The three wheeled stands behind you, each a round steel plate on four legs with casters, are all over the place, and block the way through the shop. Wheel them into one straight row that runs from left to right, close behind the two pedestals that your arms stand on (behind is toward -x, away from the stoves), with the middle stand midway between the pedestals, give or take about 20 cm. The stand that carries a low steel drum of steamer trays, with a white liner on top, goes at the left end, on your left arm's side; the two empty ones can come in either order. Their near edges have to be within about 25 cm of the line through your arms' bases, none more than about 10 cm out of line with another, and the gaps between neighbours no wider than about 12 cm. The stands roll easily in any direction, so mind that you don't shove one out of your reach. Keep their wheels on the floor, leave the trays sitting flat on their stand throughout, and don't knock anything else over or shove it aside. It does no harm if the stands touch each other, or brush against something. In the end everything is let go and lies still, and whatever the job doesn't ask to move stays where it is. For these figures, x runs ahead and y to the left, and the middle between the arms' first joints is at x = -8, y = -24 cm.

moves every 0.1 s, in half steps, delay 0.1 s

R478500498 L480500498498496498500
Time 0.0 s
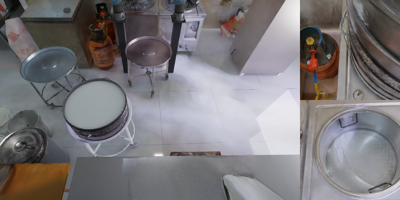C555 R602658834499586551600501500087 L395660833498587550600499504088

R458500495498498500500 L462500498497492495500
R418500489494498499500 L426500495495486493500
R397500485493496496500 L406500491494484491500
R364498474493496496500 L373500480492478488500
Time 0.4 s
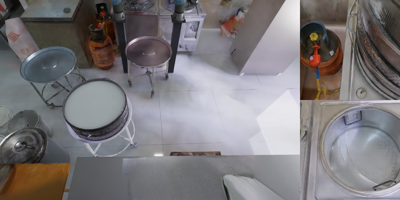C555 R590659833499588548600500501087 L384660832498588547599496512088

R354500464493494496500 L360498475491476486500
R347498452492494498500 L352500465491472486500
R350498445490494498500 L355500460491474486500
R353500433490494498500 L358500448492474488500
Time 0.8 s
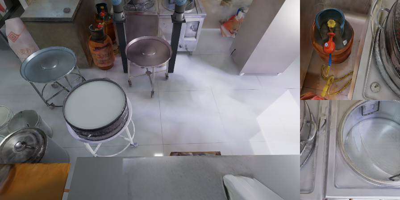C555 R563659825499590544600499505087 L358660826499591542595488528088

R356500427491494496500 L357500442492474488500
R362500416491494496500 L363500431492474490500
R367500411490494498500 L366500425490474490500
R372500400490494498500 L373500415490474490500
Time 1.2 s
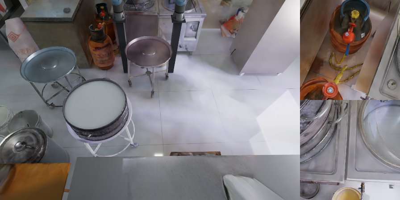C555 R538659811499593538600497509087 L333660814499593537588484544088

R377500395490494498500 L376500409492474490500
R385504386491494496500 L384506400492474490500
R391512384490494498500 L389508395491476492500
R400530379490494498500 L398524389491476492500
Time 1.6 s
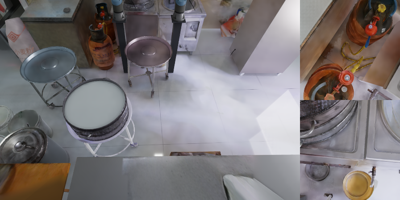C555 R516660790499595532599496513087 L311661797499595531579482559088

R407544379490496498500 L405536386493478493500
R416560374490496498500 L414550382493478493500
R422566374492496498500 L418554381493478493500
R432574372492494498500 L429560379491478494500
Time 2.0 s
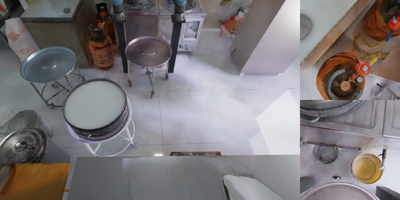C555 R500669768499596526599496516087 L295668776499596527569481570088

R439576371492494498500 L436566376493478494500
R447582369492494498500 L444570374493478494500
R451582369492496498500 L449572373493480494500
R460586369494496499500 L459576373493480494500
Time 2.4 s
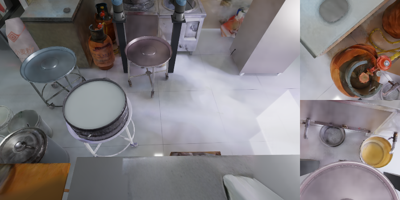C555 R490683744499598522598497520087 L284680753499598522558482580088

R466586368494496499500 L463578372493480494500
R474590366494496499500 L471580372495480495500
R478590367492496498500 L475582372495482497500
R487594367494496499500 L483586372495482497500
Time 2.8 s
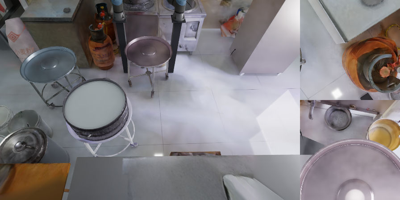C555 R484699720499598518597497522087 L278694730499598518547484587088

R493594368494496499500 L487588373493482496500
R500596369494496499500 L493590374495482495500
R504596370494496499500 L497592375495482497500
R510598371494496499500 L505594376495482497500
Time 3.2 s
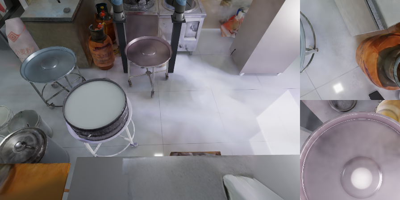C555 R483716696499599514597497525087 L277710707499599515537487592088

R514600372494496499500 L509594379495482497500
R522602376494496499500 L514596380495484497500
R527602377 L518598383495484497500
R533602378496498499500 L524602384495484497500
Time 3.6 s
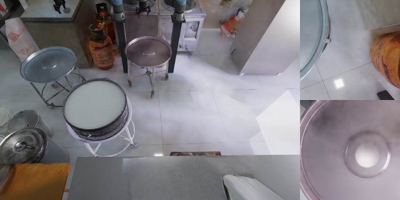C555 R487734673499599510596498528087 L279727685500599510526490596088

R537604381496498499500 L525602387496484497500
R542606384494496499500 L531604390496484499500
R546608387 L532606392496484499500
R549610390496496499500 L537610397494484499500
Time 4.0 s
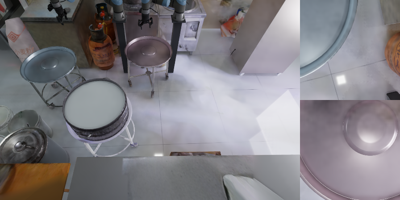C555 R494753651499600507596498529087 L284746664499600508516493598088

R552612394496498499500 L537612399495486497500
R556612397494496499500 L542614405496486497500
R559614402 L544614405496486499500
R561616404496496499500 L547618412496486499500
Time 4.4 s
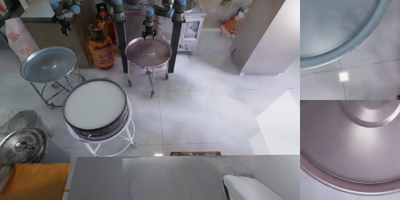C555 R504774633500600504595499531087 L291766646500600505507495600088

R562618409 L546620414496488499500
R564622415496498499500 L547624420496488499500
R564624417496498499500 L547626422496488499500
R562626427 L543622431496490499500
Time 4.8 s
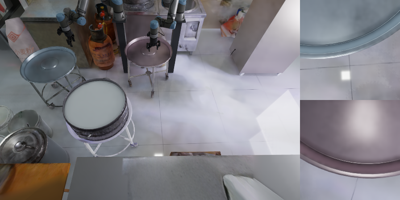C555 R515795617500600502595499533087 L299788631500600501499499600088

R558624434498498502500 L539620441498492500500
R547610452 L530602455498494500500
R536596463498498500500 L524592464
R521570478 L515566479498496500500
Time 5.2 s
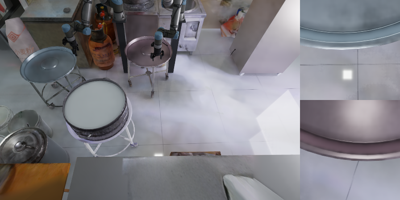C555 R524816607500600501594500534087 L305807622500600500494500600088

R515554485 L511550486
R507526495 L505524495
R505512497 L502512498
hold
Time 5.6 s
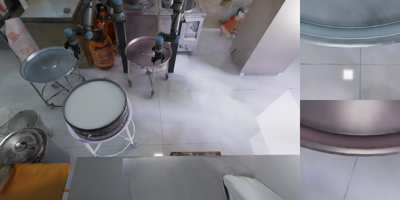C555 R526822605500600500594500534087 L306813620500600500493500600088

hold
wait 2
R494506517 L482506498
R491510535 L462510496
R482518568500502500500 L430516494
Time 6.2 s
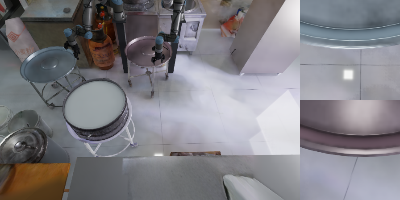C555 R525823608500600500594500534087 L303814620500600500493500600088

R481520584 L412520492
R477526591 L402522492
R481528584 L406524493
R486536560500502500500 L428530493
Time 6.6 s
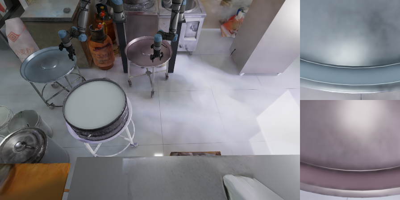C555 R521827622500600500594500533087 L287818618500600500493500600088

R490540539 L450538496
R494546517 L476546499
R498548510 L487550501
R500550502 L496550499
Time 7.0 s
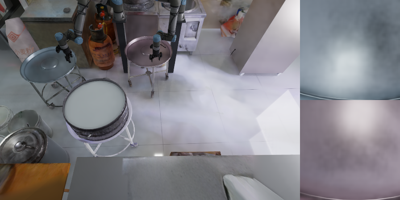C555 R520835627500600500595500532087 L280826618500600500493500600088

R500550502 L498550500
R501544496 L502546500
R502536492 L506540501
R503520484 L514524501
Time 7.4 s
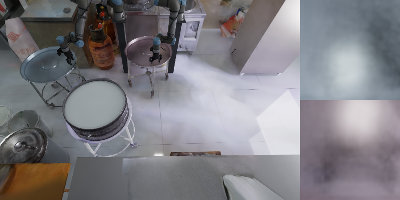C555 R520843627500600500595500532087 L281834618500600500493500600088

R506510483 L518512500
R508502479 L524504501
R508502481 L522500501
R508502481 L523496499
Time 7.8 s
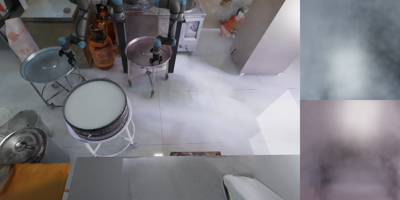C555 R522844623500600500595500532087 L284836618500600500493500600088

R506502481 L523496499
R505502487 L516496499
R502500492 L506496499
L500496498
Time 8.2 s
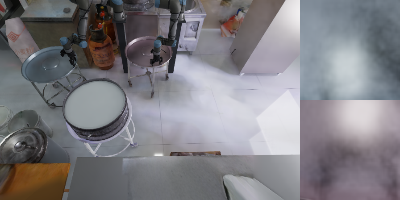C555 R522844621500600500595500532087 L287836618500600500493500600088

L500496498
hold
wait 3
R511500494 L511500504
R523500488500496500500 L523500507
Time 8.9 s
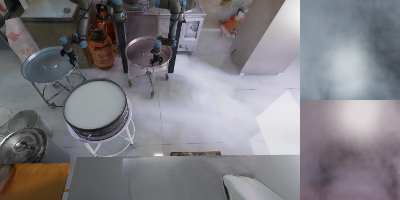C555 R523844621500600500595500532087 L287836618500600500493500600088

R546500477500492500500 L546500516500496498500
R559500469498488500500 L561500521
R580500459498486500500 L585500522501496496500
R591500453498484500500 L599502516
